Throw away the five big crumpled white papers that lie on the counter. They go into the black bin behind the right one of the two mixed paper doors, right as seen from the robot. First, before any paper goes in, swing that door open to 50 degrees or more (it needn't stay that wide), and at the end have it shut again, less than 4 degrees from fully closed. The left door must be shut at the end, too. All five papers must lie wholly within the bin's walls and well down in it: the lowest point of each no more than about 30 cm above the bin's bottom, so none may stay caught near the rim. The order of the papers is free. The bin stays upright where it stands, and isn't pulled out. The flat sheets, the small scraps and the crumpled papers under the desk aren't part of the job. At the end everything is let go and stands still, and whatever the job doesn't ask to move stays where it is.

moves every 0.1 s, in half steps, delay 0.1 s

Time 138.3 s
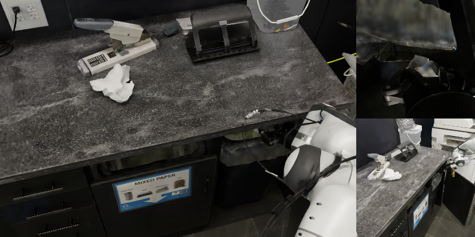C552 R579796474453546575413490451056e579684349

R501510551500526517490
R503510534497520511490
R506508520496514507490
R507506510494510506532
R507504504493508504532
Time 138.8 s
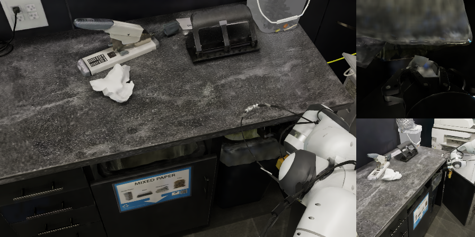C552 R578797480456541580410486458056e578690350

R506504503494508503532
R503506500493506501524
R501504499494506503515
R501504499496504501506
R500502497
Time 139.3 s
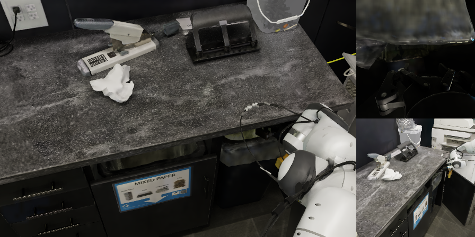C552 R579797481458542580409483462088e578690350

hold
hold
hold
hold
hold
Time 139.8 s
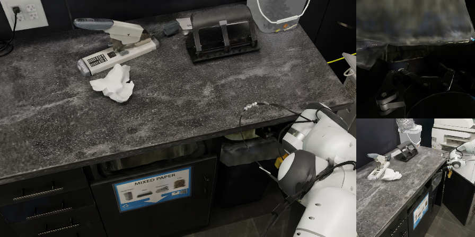C552 R579797481459543580409483462088e578690350

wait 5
R497500480496498501500
R494500466489498503500
R486498428476498505500
R479490398463498506500
R467472365453498505500
R459454339446496503500
